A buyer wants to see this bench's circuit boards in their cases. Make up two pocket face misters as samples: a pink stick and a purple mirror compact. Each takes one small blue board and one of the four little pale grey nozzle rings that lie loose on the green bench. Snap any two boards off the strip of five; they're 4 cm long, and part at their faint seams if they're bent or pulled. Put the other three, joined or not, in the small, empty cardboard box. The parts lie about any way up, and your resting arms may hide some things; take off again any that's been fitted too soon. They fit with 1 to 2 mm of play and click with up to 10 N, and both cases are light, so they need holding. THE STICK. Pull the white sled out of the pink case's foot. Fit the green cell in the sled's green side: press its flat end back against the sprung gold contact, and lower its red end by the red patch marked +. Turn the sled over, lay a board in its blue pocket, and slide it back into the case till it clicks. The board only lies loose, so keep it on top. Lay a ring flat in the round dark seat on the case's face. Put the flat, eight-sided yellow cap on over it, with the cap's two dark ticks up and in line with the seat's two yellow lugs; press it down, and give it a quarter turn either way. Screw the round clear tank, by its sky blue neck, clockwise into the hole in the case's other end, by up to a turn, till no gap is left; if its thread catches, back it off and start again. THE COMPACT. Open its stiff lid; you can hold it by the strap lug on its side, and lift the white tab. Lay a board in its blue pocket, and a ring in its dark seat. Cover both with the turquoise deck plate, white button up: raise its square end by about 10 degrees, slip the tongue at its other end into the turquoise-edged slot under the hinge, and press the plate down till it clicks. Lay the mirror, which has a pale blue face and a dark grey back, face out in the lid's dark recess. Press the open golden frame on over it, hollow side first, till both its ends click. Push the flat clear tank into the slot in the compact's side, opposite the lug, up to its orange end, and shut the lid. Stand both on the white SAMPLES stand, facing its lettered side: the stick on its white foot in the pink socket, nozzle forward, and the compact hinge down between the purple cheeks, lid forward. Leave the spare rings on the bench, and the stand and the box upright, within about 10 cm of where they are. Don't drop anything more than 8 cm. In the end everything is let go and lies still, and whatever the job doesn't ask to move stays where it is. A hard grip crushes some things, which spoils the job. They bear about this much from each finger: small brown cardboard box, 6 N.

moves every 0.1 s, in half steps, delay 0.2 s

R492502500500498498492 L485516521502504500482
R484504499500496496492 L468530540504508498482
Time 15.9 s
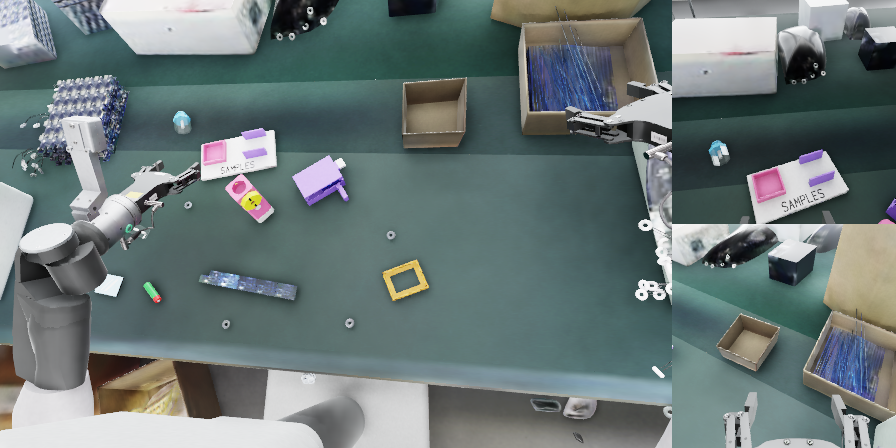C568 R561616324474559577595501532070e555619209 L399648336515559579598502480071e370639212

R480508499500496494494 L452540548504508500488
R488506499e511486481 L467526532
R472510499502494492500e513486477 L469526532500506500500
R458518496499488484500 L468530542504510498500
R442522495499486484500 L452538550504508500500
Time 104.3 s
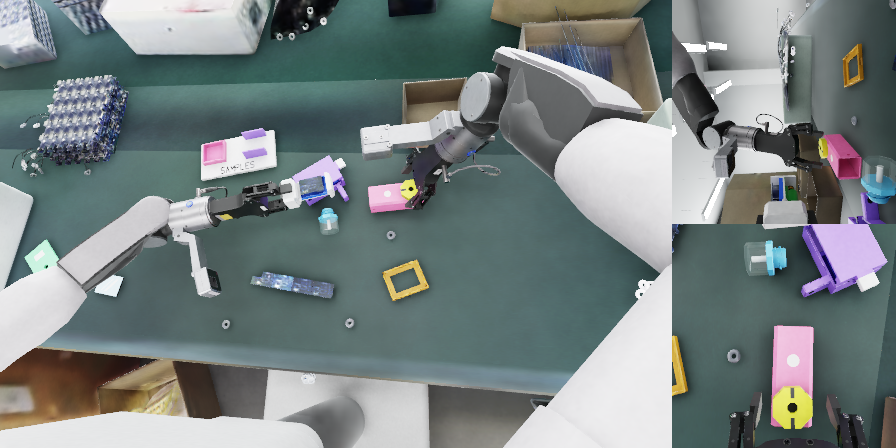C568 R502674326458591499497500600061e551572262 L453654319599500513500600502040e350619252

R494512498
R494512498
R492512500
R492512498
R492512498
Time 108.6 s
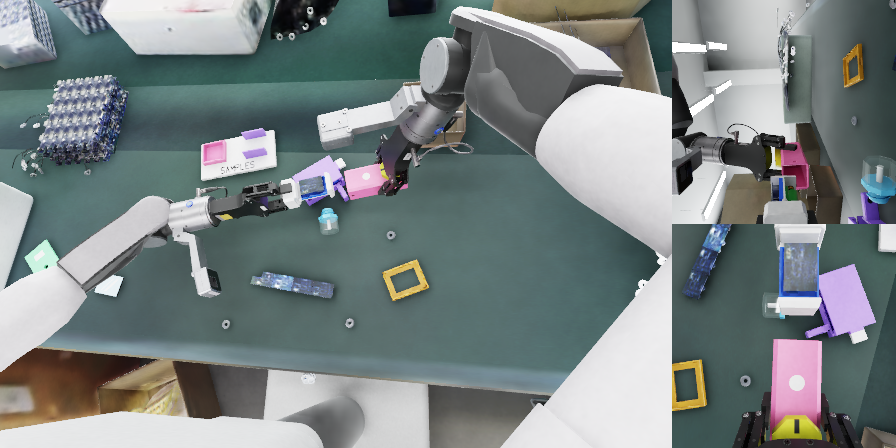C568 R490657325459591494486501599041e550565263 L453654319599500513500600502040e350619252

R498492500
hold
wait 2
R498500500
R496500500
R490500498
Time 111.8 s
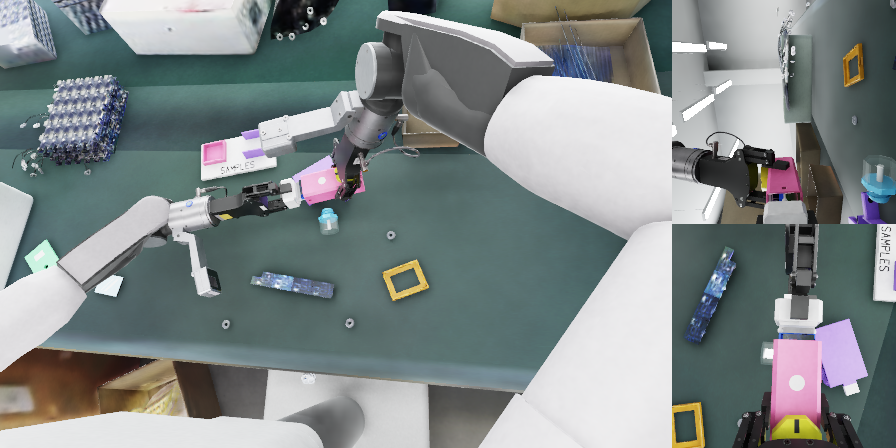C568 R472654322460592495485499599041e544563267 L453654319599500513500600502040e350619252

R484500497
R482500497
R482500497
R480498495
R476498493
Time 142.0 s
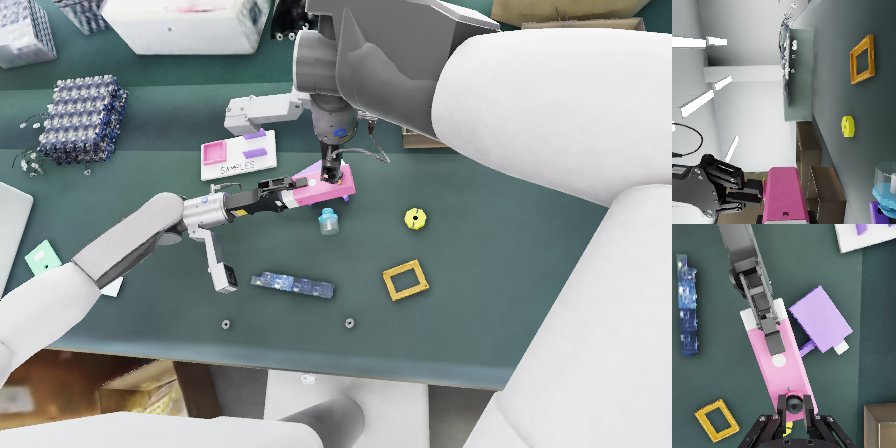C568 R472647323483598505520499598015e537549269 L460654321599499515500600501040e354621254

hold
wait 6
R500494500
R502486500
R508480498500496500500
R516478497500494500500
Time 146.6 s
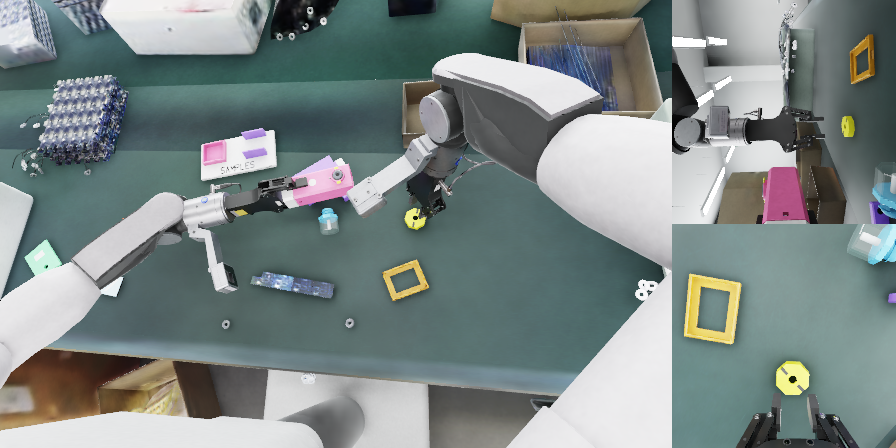C568 R506674315484598492456501590034e551566262 L460654321599499515500600501040e354621254

R496512498
R496512500
R496512500
R498512500e504516498
R498512498e504516498
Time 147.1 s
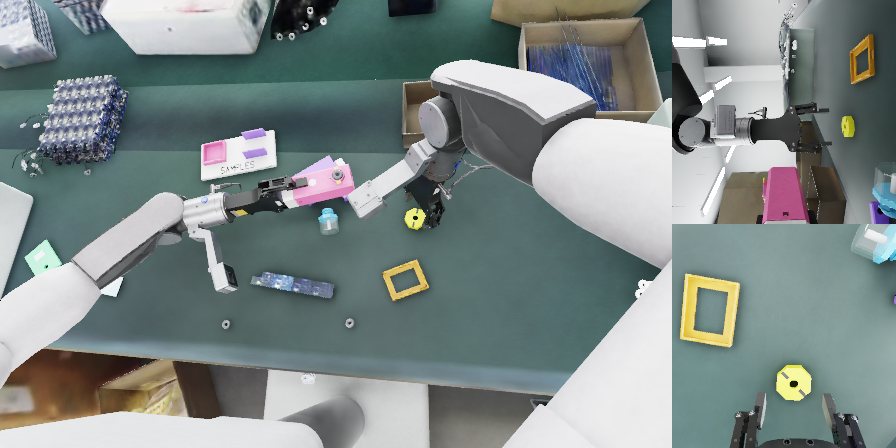C568 R506677315484598492456501590053e550567262 L460654321599499515500600501040e354621254

R496512498
R496510500
R496510502
R496512502
R496508500
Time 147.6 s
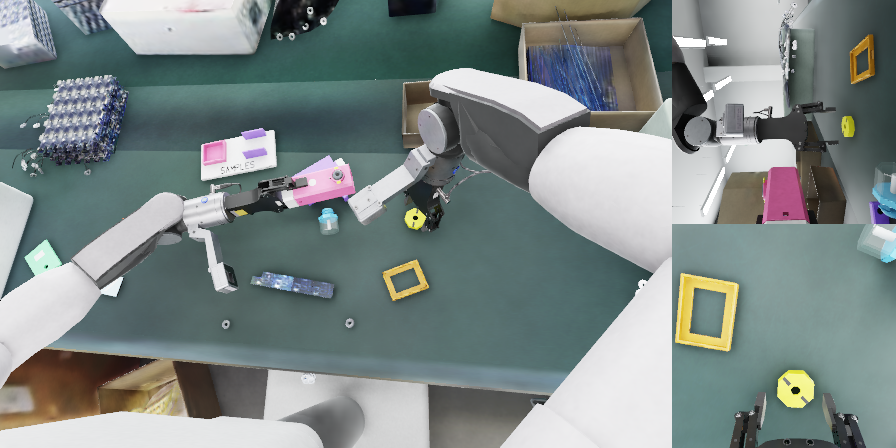C568 R506679314484598491456501590053e551570262 L460654321599499515500600501040e354621254

R496508500
R496510500
R496512500
R496512500
R496512500
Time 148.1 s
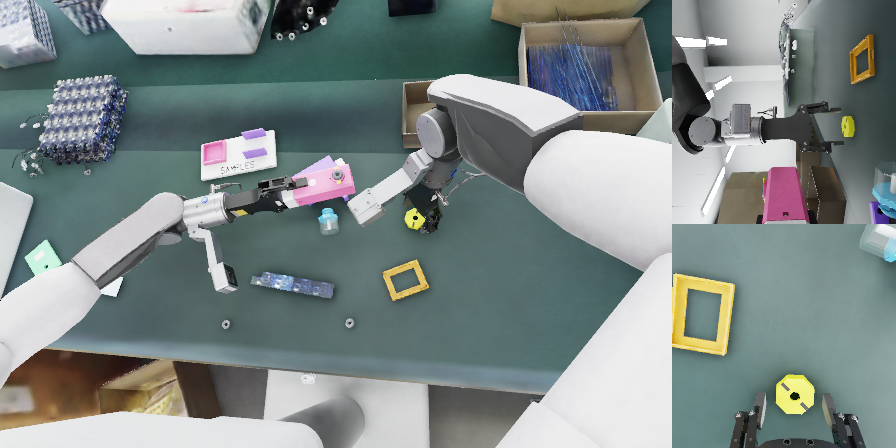C568 R505682314484598492456501590053e550571263 L460654321599499515500600501040e354621254

R498508498
R498508498
R496510500
R496508500
R498504500
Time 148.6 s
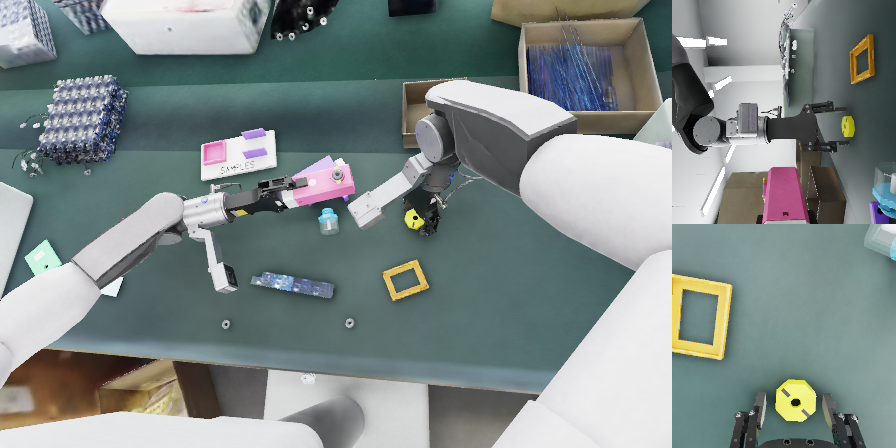C568 R505684314484598492456501590053e549572264 L460654321599499515500600501040e354621254

hold
hold
hold
R498500502502500500471
R498500502502500500471
R498500498500500500481
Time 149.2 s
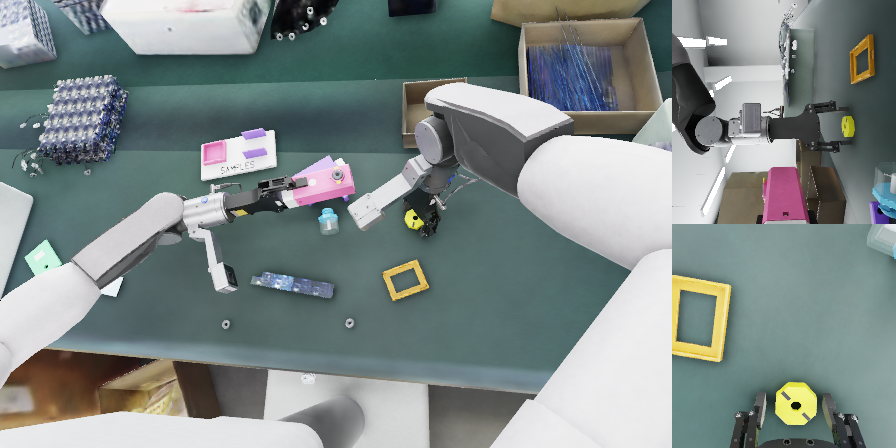C568 R505685314484598492456500590048e549573264 L460654321599499515500600501040e354621254

R498498500500500500488
R498498500500500500488
R500500500500500500488
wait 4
R500492500
R498482500
R494460502500498500490
R490440504
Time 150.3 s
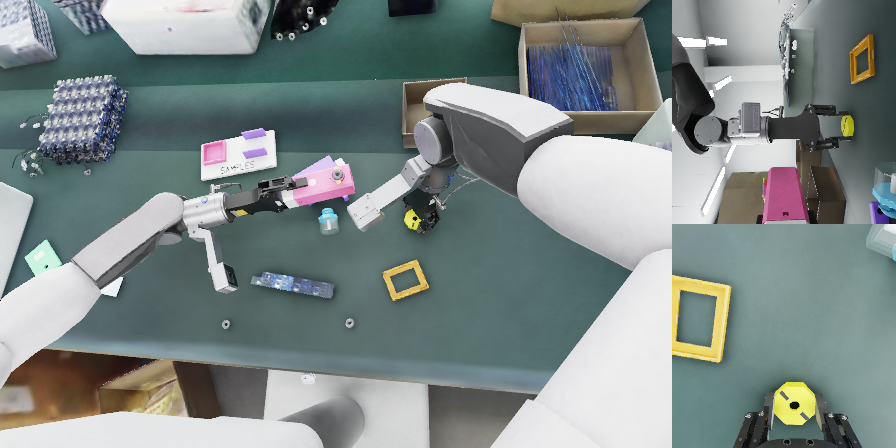C568 R505684314484598492456500590037e549572264 L460654321599499515500600501040e354621254

R481416511502492500490
R475404513502488500490
R461398518504484502490e496464498
R451400518504480502490e488464507
R439406521504474500490
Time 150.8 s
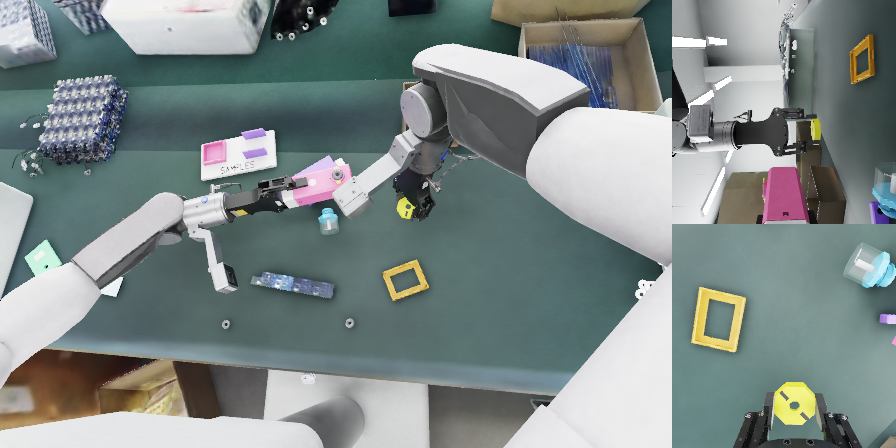C568 R501667314485598490451502587037e549564263 L460654321599499515500600501040e354621254

R433408523502472500490
R427420526502470500490
R427430528504470500490
R441460519502476500490e443462527
R459482516502484500490e451464518
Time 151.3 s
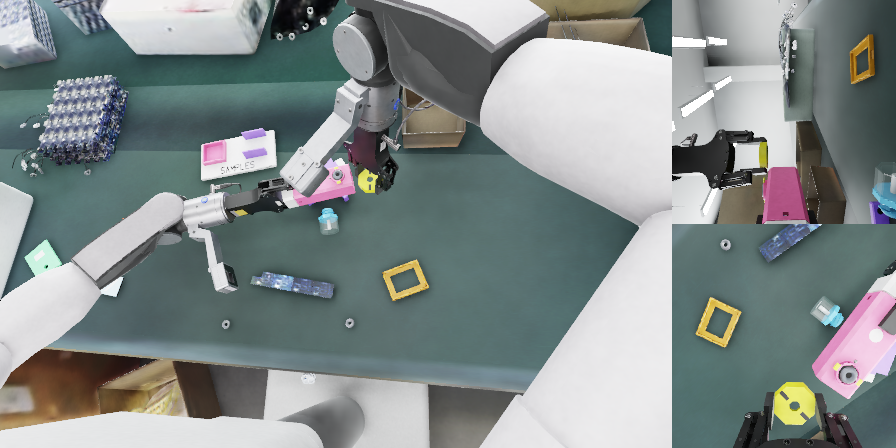C568 R483644319489599487429501571037e541556268 L460654321599499515500600501040e354621254

R481494513502488498490
R481494511502490500490
R484498507502494500490
R488500503e472472503
R492504502500496500490e470470503
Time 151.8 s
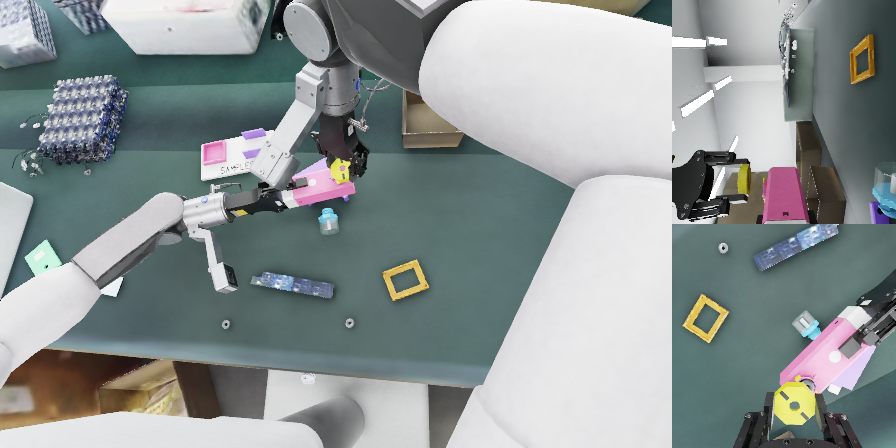C568 R476641321490599487422500563037e532551272 L460654321599499515500600501040e354621254

R498500508502496496490
R492504508502496498490
R490506506
R492506504500496500490
R496504502e486492503
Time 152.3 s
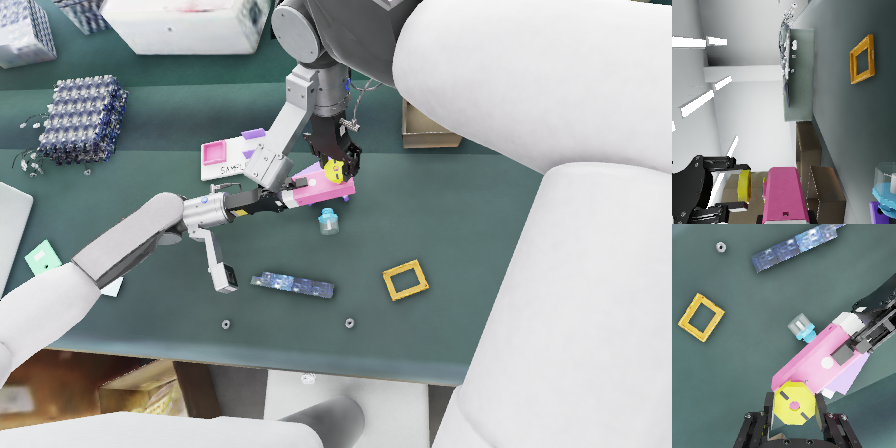C568 R474642322490599487420500560037e527547273 L460654321599499515500600501040e354621254

Re490492500
R502498504
hold
hold
hold
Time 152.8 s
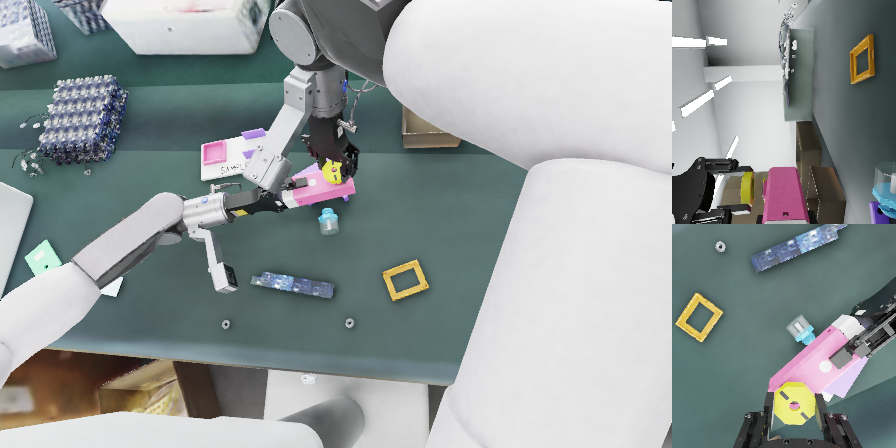C568 R473642322491599487419500559037e526547273 L460654321599499515500600501040e354621254

hold
R500504502498502504490
R500510502494502508490
R502514500492502510490
R502514500492504508490
R500514500492504508490
R500514502492502510490
R502510500494502506490
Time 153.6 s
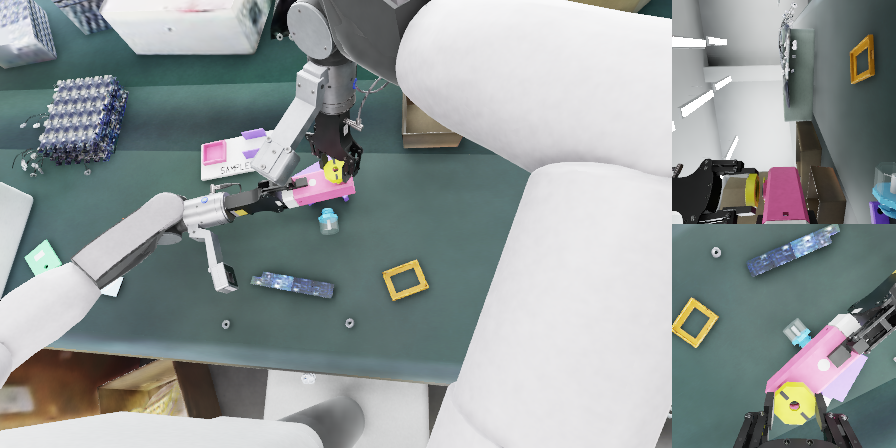C568 R473644323484597483420498560037e527550274 L460654321599499515500600501040e354621254

R502504500
hold
hold
hold
hold
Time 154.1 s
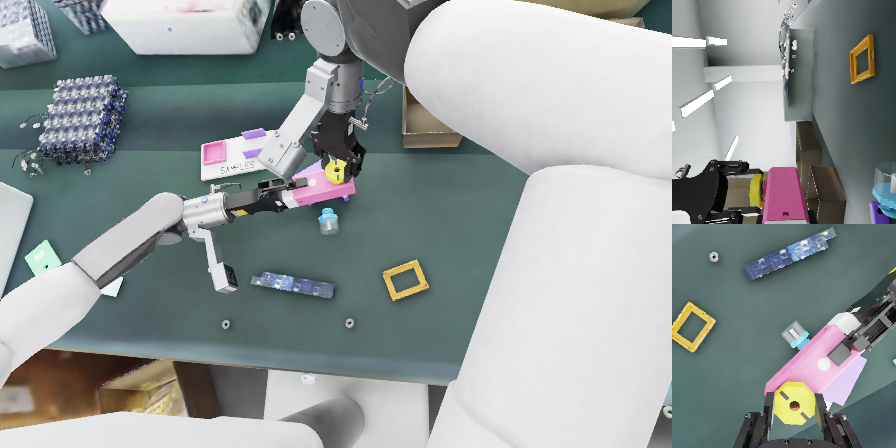C568 R474646323481596480421497561037e527552275 L460654321599499515500600501040e354621254

hold
R500506498
R500508498
R500510498
R500512500
R500514498
R500514498
R502514498 L500494500
R502514498 L502496498
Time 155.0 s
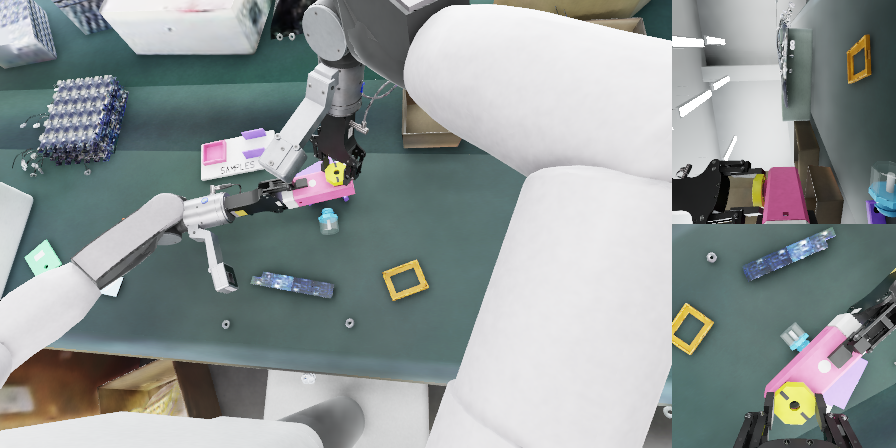C568 R473647323480596480421497562037e527553275 L460655321599500515500600501040e354621253

R502510498 L502494500
R502508498 L502492500
R502508498 L502492500
R502508498 L502492500
R502508498 L502494500
R502508498 L502494500
R502508498 L502494500
R502508498 L502494500
R502512498 L502494500
R502516498 L502494500
R502516498 L502494500
R502514498 L502494500
R504512498 L502494500
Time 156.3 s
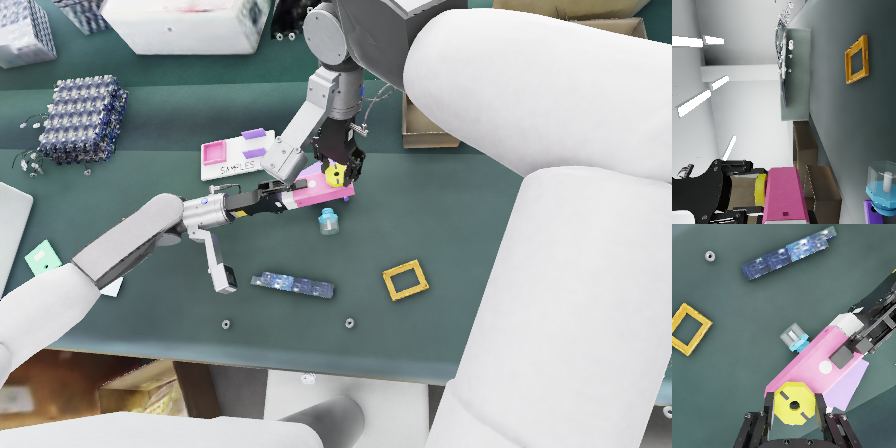C568 R473649323480596480421496561037e527554275 L459655321599501515499600501040e354621253

R504512498 L502494500
R504512498 L502494500
R504512498 L502494500
R504512498 L502494500
R504512498 L502494500
R504502498502500496490 L502494500
R502492498504498494490 L502494500
R502486498506498492490 L502494500
R502482498506498492490
R500480498506496492490 L500504500
R498478500506496494490 L498510500
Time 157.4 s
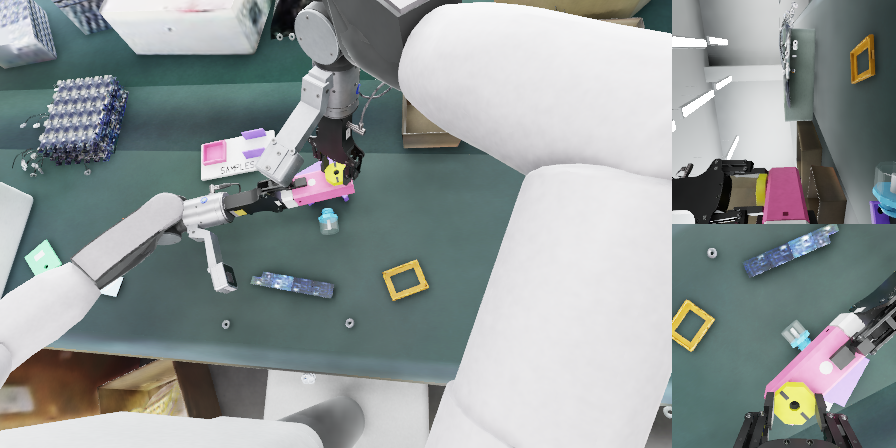C568 R473646323485597483421498561037e526551275 L460653321599498515502600501040e354621254

R498486500504498496490 L496516500
R498492500 L496518500
L496516500
L496512498
L496508500
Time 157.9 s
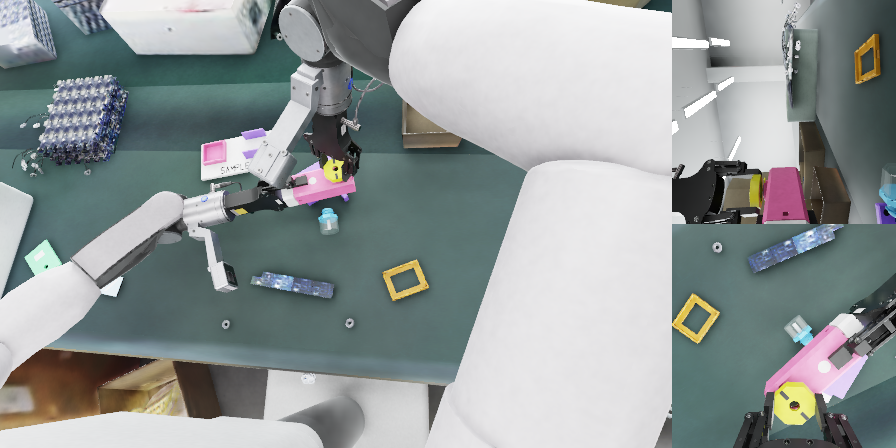C568 R473644323488598485420499560037e526548274 L460653321599498514501600501040e354621254

L498504500
hold
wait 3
R500504500498500504490
R500506500496500506490
R502510502494502508490
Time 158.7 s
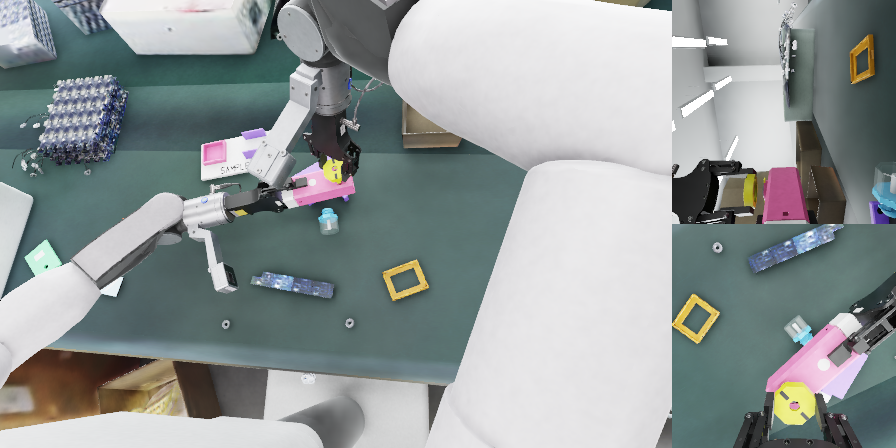C568 R473643323488598485420499559037e526549274 L460654321599499515501600501040e354621254

R502510502492502508490
R504510502492504508490
R502510502494504508490
R502508500496502506490
R502504500
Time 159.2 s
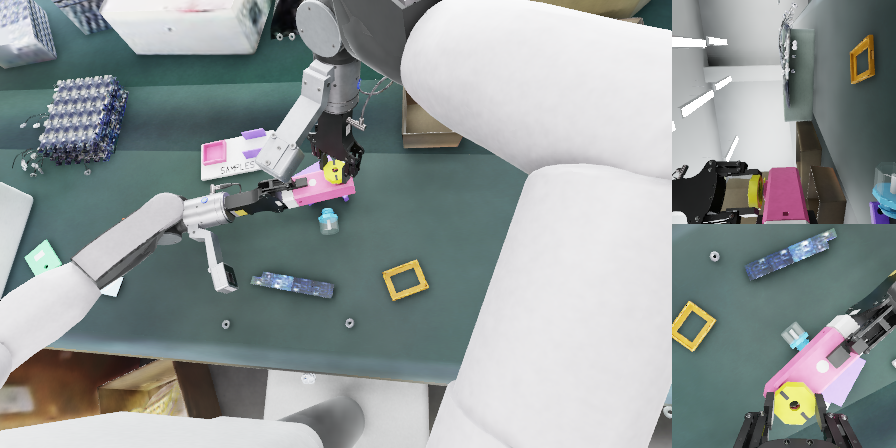C568 R473645323480596480421496561037e527552275 L460654321599499515501600501040e354621253

Re494496500
Re494494500
hold
hold
hold
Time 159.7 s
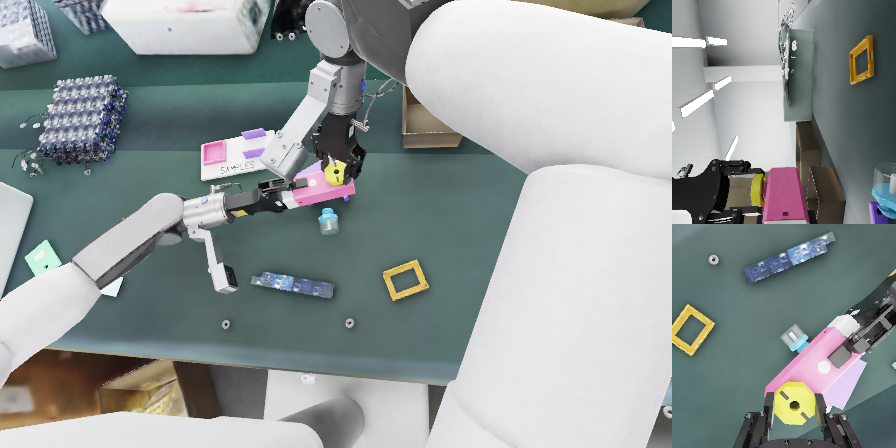C568 R473646323479596479421496561037e527552275 L460654321599499515500600501040e354621253

R502504500
R502508498
R500510498
R500512498
R500514496
R502514496
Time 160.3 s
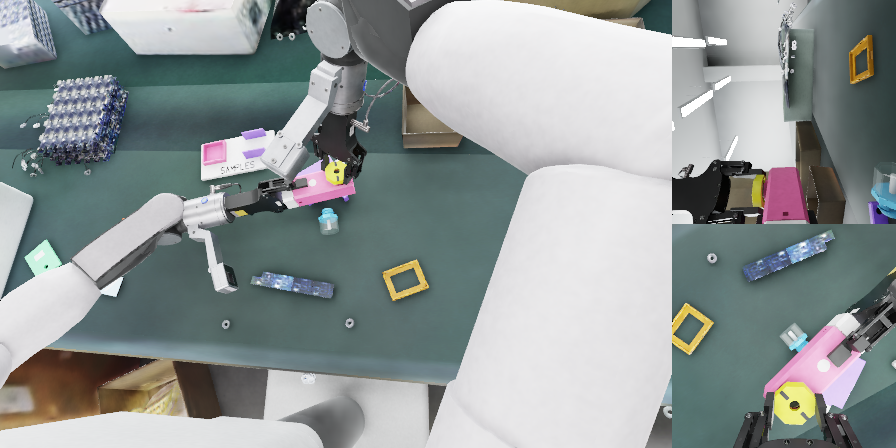C568 R473647323479596480421495561037e527552275 L460654321599500515500600501040e354621253

R502514496 L502496500
R502516496 L502494500
R502514496 L502492500
R502512496 L502492500
R502510496 L502490500
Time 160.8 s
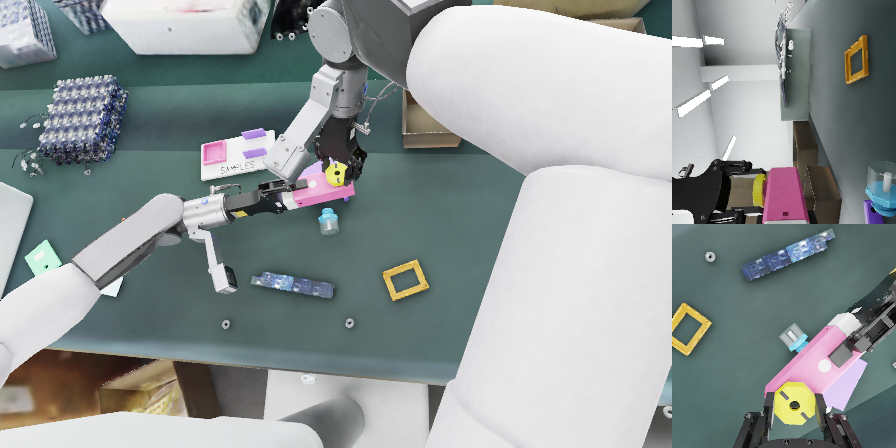C568 R473648323478596480421495561037e527553275 L459655321599501515499600501040e354621253

R502510496 L502490500
R502510496 L502492500
R502510496 L502492500
R502510496 L502492500
R502510496 L502492500
R502508496 L502492500
R502508496 L502494500
R502506494 L502494500
R502504492 L502494500
R502506492 L502494500
R500506492
R500506492
R500508492
R500512494
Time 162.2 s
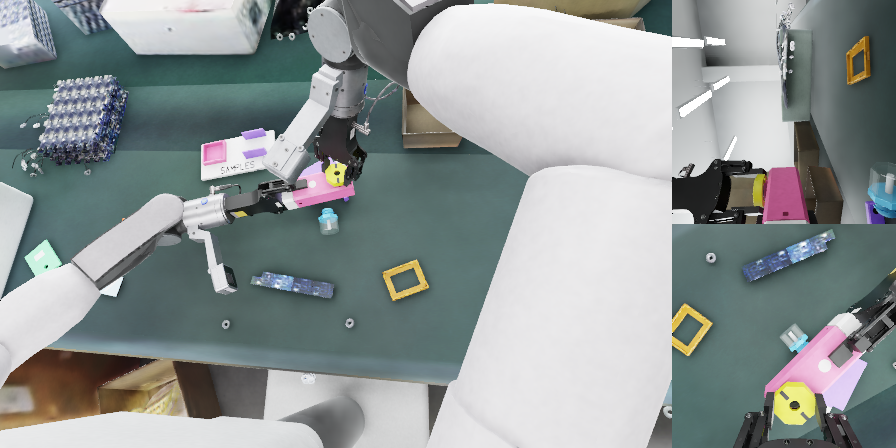C568 R473647323479596480421495561037e527553275 L460655320599500515500600501040e354621253

R500514496
R500514496
R500516496
R500516496
R500516496
R502514496
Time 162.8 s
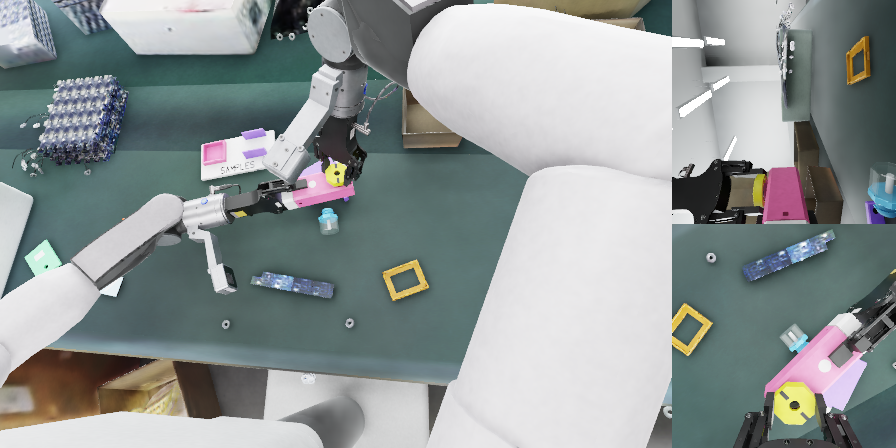C568 R473648323479596480421495561037e527552275 L460655320599500515499600501040e354621253

R502514494
R502514494
R502514496
R502514496
R502514494
R502504496502500494490
R502496496504500492490
R500488496504498492490
R500486496506496492490
R500484496506496490490 L498508502
R498480498506498492490 L496516500
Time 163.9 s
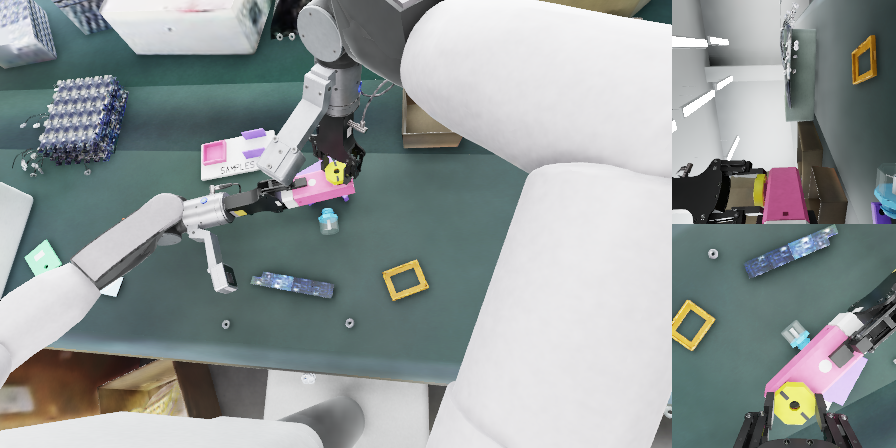C568 R474646323483597483420497560037e527550274 L460653321599498515502600501040e354621253

R496488498 L494522500
R496494498 L494524500
L494518498
L496512498
L498508498
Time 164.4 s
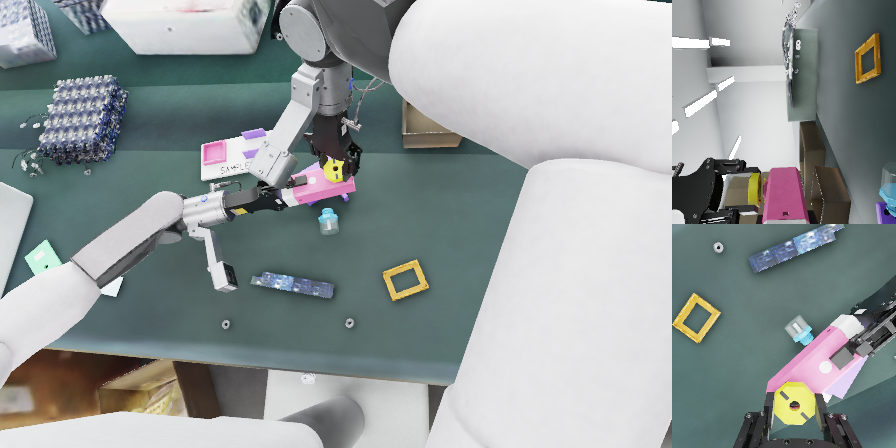C568 R474643322488598485419499559037e526547273 L460653321599498515502600501040e354621254

L500504500
hold
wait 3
R500504500500500498490
R500510500500500496490
R500512502500498494490
